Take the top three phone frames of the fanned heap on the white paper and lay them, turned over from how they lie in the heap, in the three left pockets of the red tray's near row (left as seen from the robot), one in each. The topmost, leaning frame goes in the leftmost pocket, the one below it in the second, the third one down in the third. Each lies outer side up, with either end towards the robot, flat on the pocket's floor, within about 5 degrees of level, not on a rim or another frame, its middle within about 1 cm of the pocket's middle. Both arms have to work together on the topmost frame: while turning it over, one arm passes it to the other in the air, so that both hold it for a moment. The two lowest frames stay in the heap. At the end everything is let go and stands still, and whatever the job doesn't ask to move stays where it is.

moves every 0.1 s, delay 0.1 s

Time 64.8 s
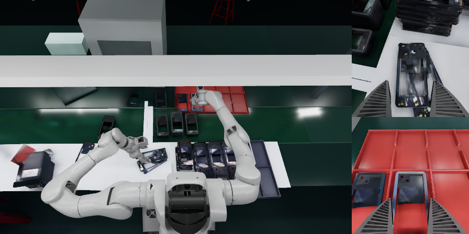C557 R544813485499584554600501501075e570738364 L462807377539591510524500403090e383711302

R500504501 L501506501499499501500
R500504498502500500490 L499506502
R500504497 L498504504e501507499
R502505496 L499506501e501509497
R502503497501501500490 L501506500
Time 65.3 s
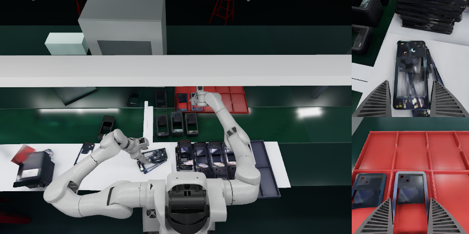C557 R543813485499583556600501501075e570740363 L462810377539592509525499403090e384713303

R502503498502501500490 L500506501
R502503498502500500490 L500505502
R502503499 L500503502
R502502499e496505497 L500501502
R501502499e496504497
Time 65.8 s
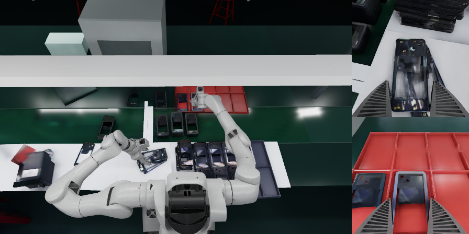C557 R544813486499581559600500501075e572743361 L462813376539592509525498403090e384716303

R498505495
R499503498
hold
hold
hold
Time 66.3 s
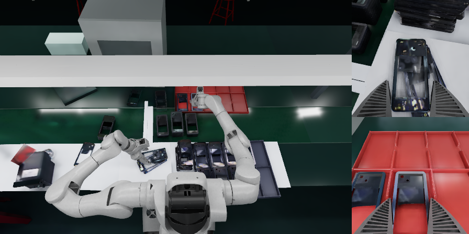C557 R543814485499581558600500501075e571743361 L462813377539592509525499403090e384716303

hold
hold
hold
R501500500500500500514 L500500500501501500474
L500500500500501500474
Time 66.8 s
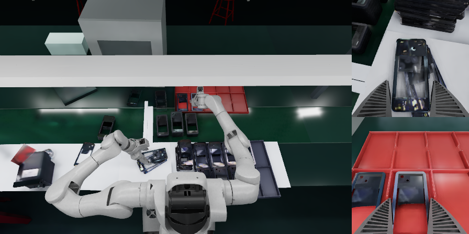C557 R543814485499581558600500501076e571743360 L462813377539592509525499403083e384716303

L500500499500500500488
R500500500500500500496 L500500500500500500492
L500500499500500500492
L500500499500500499492
hold
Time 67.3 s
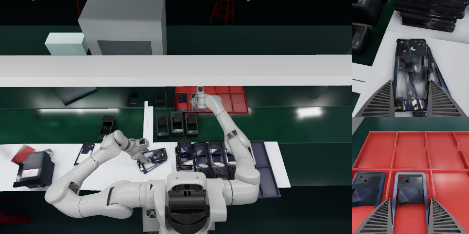C557 R543814485499581558600500501078e571743360 L462813377539592509525500403073e384716302

L501501498
hold
hold
R500490500 L501490500
R500480500 L500480500
R497470497502499508500 L501472500496497494490
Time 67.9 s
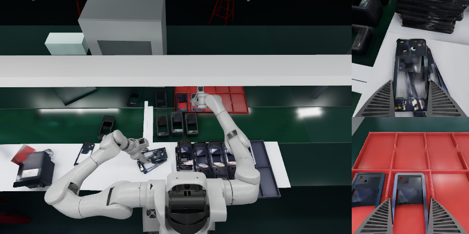C557 R544812485499581558600500501077e572743360 L462810377540591510525500403073e384716301

R495465496504497515500 L502469500493493487490
R497470487504496517500 L504470504492491483490
R494473480504495517500 L508473503491491482490e500502493
R491475473504495517500 L509472509492491483490e499497499
R489478469504496517500 L506474513492491484490
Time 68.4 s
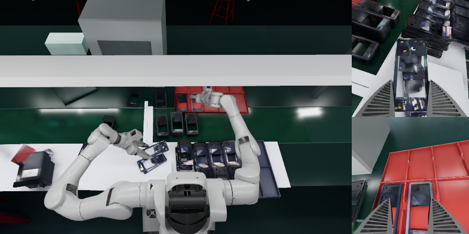C557 R540796482478575562597524506077e583747355 L465796378558581505533483407073e384717297

R487482467503496516516 L507476514493492485490
R486485467502496514516 L508478514494493486490
R488488473502497511510 L507483511496494489490e499495504
R487489473502498511500 L508484511496494490490e499492504
R485487470502497513500 L506486512495494490490
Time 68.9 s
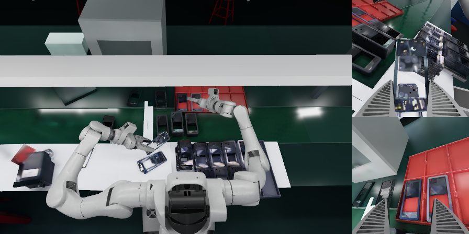C557 R534784467454561565586548515091e594756340 L470785383577564506537462415073e384718299

R485488470502497512500 L507486512495494490490
R485489470502497512500 L508484513495494489490
R483488468502497513500 L510485513495494488490e501504506
R484489468502497512500 L510485513495494488490e501502506
R483489467502497512500e496514467 L508487514495494490490
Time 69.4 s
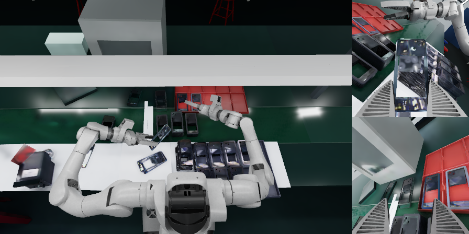C557 R527776453439546564573565522091e598762326 L475778388587548508536447423073e385721301

R482488467502497513500e494514466 L510486514495494489490
R481491467501497513500 L510486513495494489490
R483491469502498512500 L511487513495494488490
R483488469502498513500 L512487513494493488490
R484490471502497512500 L511488512494494489490e504511501
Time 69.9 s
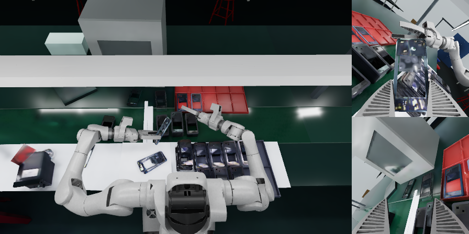C557 R519769437428529563556577529091e596768310 L480772395594531514532434432073e387727303

R485490472502497513500 L511487511494494488490e505511500
R484488472503497514500 L511487513495493487490
R486490476502498512500 L510490511496494489490
R486489477502498513500 L511490509494494488490
R485487478503498514500 L511488509493493487490
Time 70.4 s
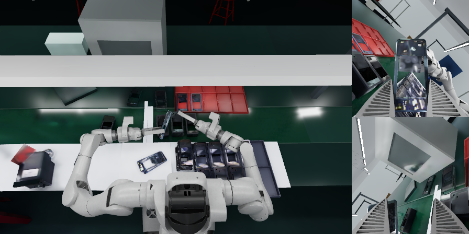C557 R511762423420509559536586536091e593771296 L486765400597513522524423441073e390735302

R488491483502498511500 L509491507494495490490
R488492486501498510500 L508493504495495490490
R489492489502498511500 L508492504495495490490
R489494490502498510500 L508493503495495491490
R492495493501499508500 L506494503497497493490
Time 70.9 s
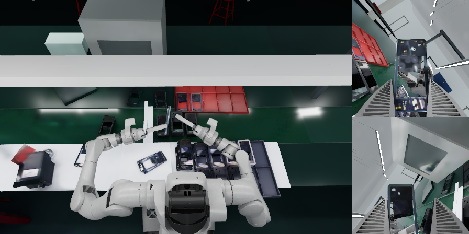C557 R506757415417491556517590541091e588772288 L490761403595498530514415450073e395744299

R490490493502498512500 L509491502495495489490
R487487493503496516500 L511487503493492484490
R492493497502498511500 L508492501495495489490
R498496502501500504500 L502498500498498496490
R499498502
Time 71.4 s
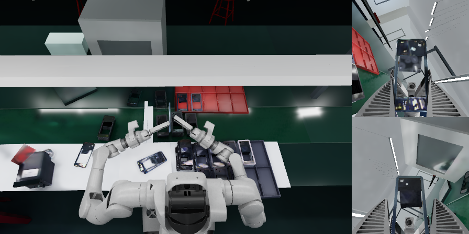C557 R502753412418474552499590544091e583773286 L494757404591484538503410457073e401752293

R498498501
R498498501
R498498501 L499498500
R499499501
hold
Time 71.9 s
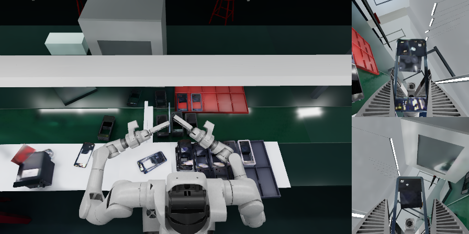C557 R501753412419474552499590544091e582773287 L494757404591484539502410457073e401752293

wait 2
R495499500
R490499500
R490499500
R492499501
R493499501501499501500
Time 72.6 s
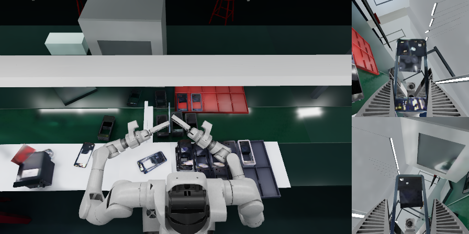C557 R498753412419474552499590544091e581773287 L494756404591484539502410457073e401752293

R494499500
R496499501
R496499500
R495500500
R496500500
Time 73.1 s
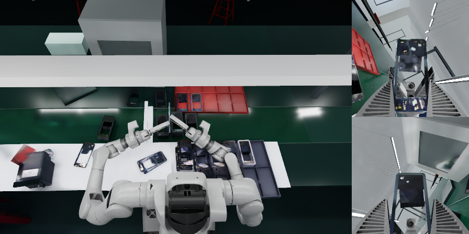C557 R496752412418472551497590544091e580774288 L494756404591484539502410457073e401752293

R498500500
hold
hold
hold
R500500500500500500473
R500500500500500500473
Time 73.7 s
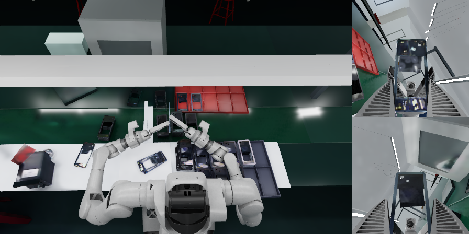C557 R495752412418472551497590544084e579774288 L494756404591484539502410457073e401752293

R500500500500500500487
R500500500500500500490
R500500500500500500490
R500500500500500500490
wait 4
L500500500500500500519
L499500500500500500519
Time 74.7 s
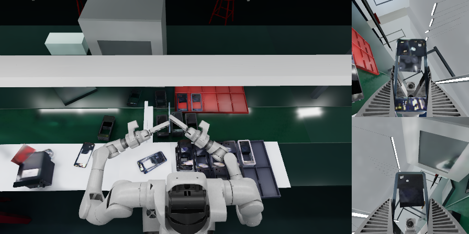C557 R495752412418472551497590544075e579774288 L494756404591484539502410457075e401752293

L498500500500500500515
L497501500
R505500500 L492501500
R510500500 L487501500
R516501507498502493490 L478502500
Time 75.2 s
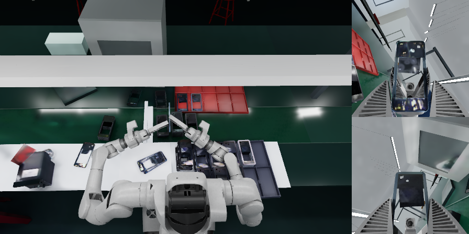C557 R495752413418472551498589545075e580773288 L492756405591483539502410457090e400751293

R519504514496503486490 L472504499
R521505518496503483490 L469505499
R523506521496503483490 L469505499
R525506523496502485490 L475504499
R525507524497502486490 L481504500
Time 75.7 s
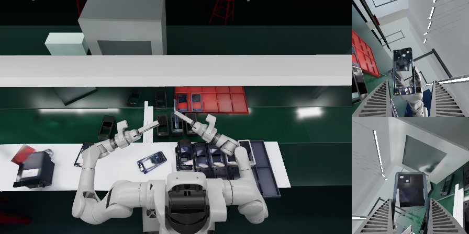C557 R505756420418494556520590538075e587772293 L480755405590483539502410457090e396746293

R520505519498502489490 L488503499
R520506519498502490490 L492503500
R523509522497502489490 L494503499
R524508523498502489490 L496503499
R524507523498502489490 L498502499
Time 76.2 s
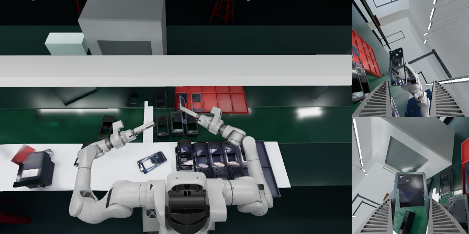C557 R516761432421516559541585532075e595769306 L473756404591483539502410457090e394743294

R526509524498502489490 L499502500
R526510525498502489490 L499502500
R524512524497502489490 L500502499e497495502
R524511524497502489490 L500502499e497495501
R524511524497501489490
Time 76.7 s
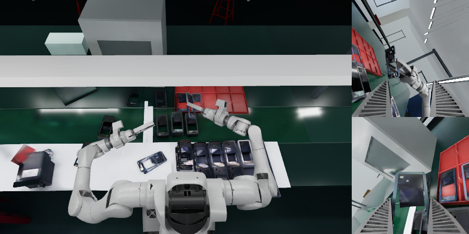C557 R529768444429534562559577526075e601764318 L473756404591484539502410457090e394742294

R515506515499501493490
R516505516499501493490
R521513520498502491490
R527514525497502489490
R517508516498501493490
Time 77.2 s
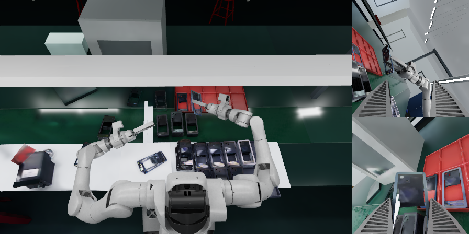C557 R538774454437546562570568522075e603758328 L473757404591484539503410458090e394742294

R518507517499502492490
R521515519498502490490
R525515523497502489490e507481522
R517507516498501493490e508485514
R520504518499503493490
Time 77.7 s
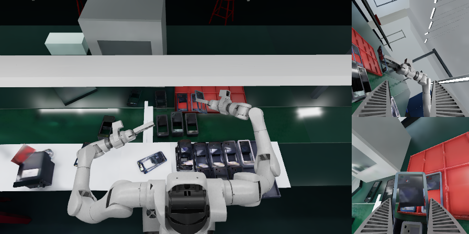C557 R546782462445558561580557518075e604753336 L473756404591484539502410457090e393742294

R521512520498503490490
R522515522498502489490
R521514522498502489490
R521516522497503488490
R518513519497502490490e496484519
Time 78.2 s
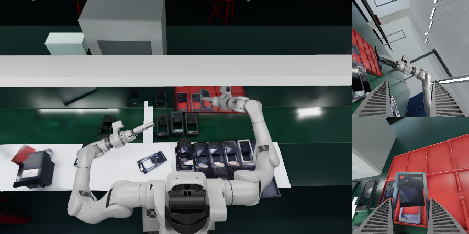C557 R556789471459568561589543512075e603747345 L473756404591484539502410457090e393742294

R517514519497502489490e495484519
R522515521498504487490
R515509517499503490490
R508510512498502491490
R509513510498502490490
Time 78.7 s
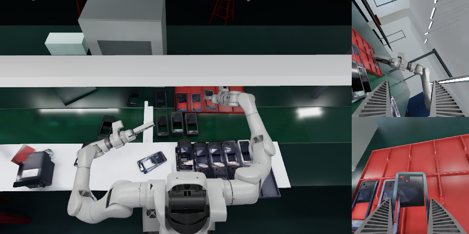C557 R566799480478578558597523506075e598740355 L473756404591484539502410457090e393742294

R506512508498501491490
R504508506498501494490
R503507504498502495490
R502508502499501495490
R500509501499501495490e496496504
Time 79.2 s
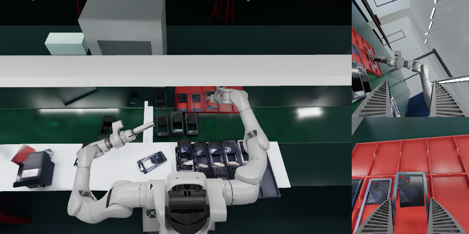C557 R569804483490582556599510503075e592738359 L473756404591484539502410457090e393742294

R501507502499501496490e497495504
R503502504499501497490
R502503503499501497490
R501505501499501496490
R501505500499501496490
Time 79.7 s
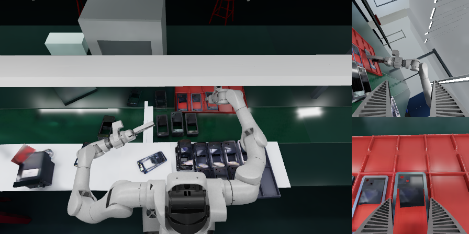C557 R570808484497584555600503501075e589737361 L473756404591484539502410457090e393742294

R500502501
R500500501
hold
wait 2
R501505501
R501509502
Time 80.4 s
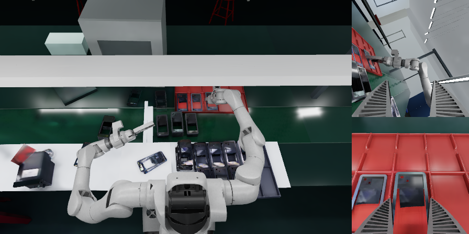C557 R570809484500584554600500501075e587737362 L473756404591484539502410457090e393742294

R499507501
R499505502
R499506502
R499505503
R498504504
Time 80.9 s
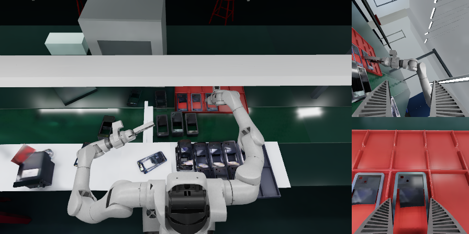C557 R570812485500584554600499500075e586737362 L473756404591484539502410457090e393742294

R498502503
R498502501501500501490
R499503500
R500505498502500500490
R500504498503500500490
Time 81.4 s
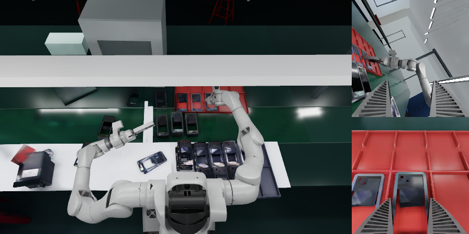C557 R570813486500584555600500500075e586737362 L473756404591484539502410457090e393742294

R501504497503500500490
R501504498503500501490
R501503498
R501502499
hold
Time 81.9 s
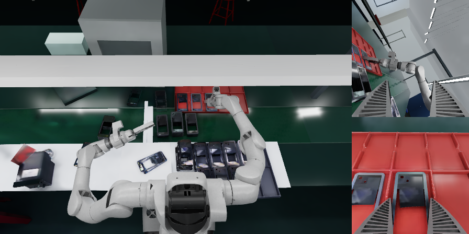C557 R570814485500581559600500501075e589741358 L473756404591484539502410457090e393742294

hold
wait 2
R500501499500500500514
hold
hold
R500500500500500500496
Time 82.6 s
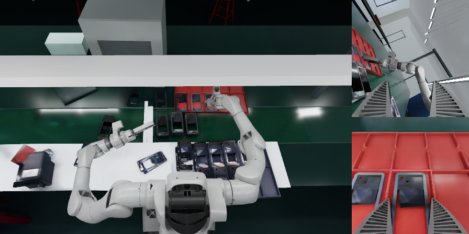C557 R570814485499581559600500501080e589742358 L473756404591484539502410457090e393742294

hold
hold
hold
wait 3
R500490500
R500480500
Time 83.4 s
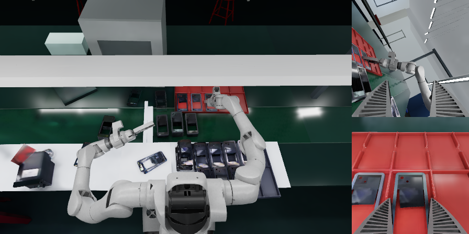C557 R570814485499581559600500501077e589741358 L473756404591484539502410457090e393742294

R499470497
R498463495
R498463493500500500519
R498466491500500500519
R498475491500499500512
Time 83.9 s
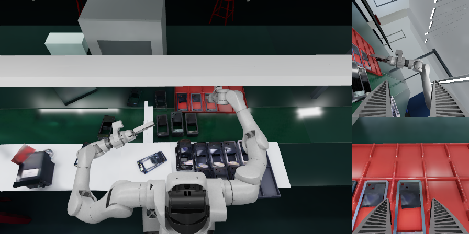C557 R570801484500581559600500500083e591739359 L473756404591484539502410457090e393742294

R498484492
R498495494
R498499497
R498501498
R498501498
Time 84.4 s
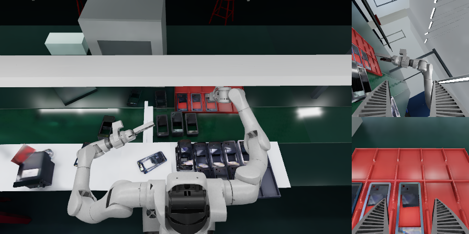C557 R570793481500580559600500500094e593738359 L473756404591484539502410457090e393742294

hold
hold
hold
hold
hold
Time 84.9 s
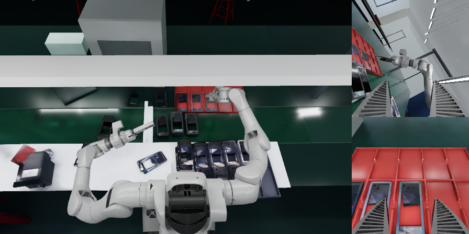C557 R570793481499581559600500501094e593738359 L473756404591484539502410457090e393742294

hold
hold
hold
hold
hold
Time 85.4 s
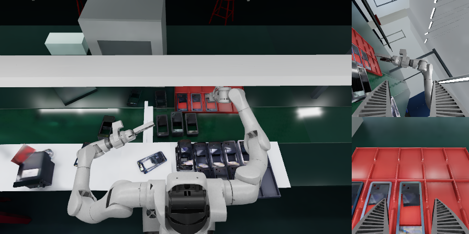C557 R570793481499581559600500501094e593738359 L473756404591484539502410457090e393742294

hold
hold
hold
hold
hold
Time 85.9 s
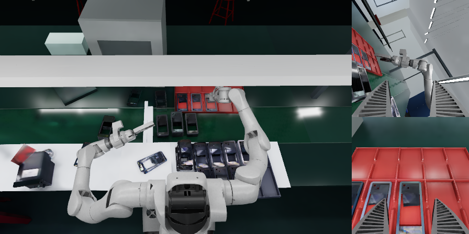C557 R570793481499581559600500501094e593738359 L473756404591484539502410457090e393742294

done
